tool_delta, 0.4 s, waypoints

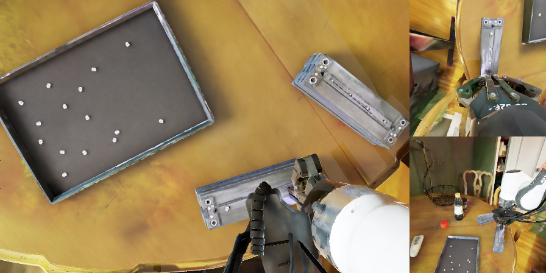R 224 614 -139, 1 100 -1, -26 1 97, 5. Camera 681, 15 98 -9, 99 -15 0

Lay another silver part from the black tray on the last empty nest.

R498505499499501499495
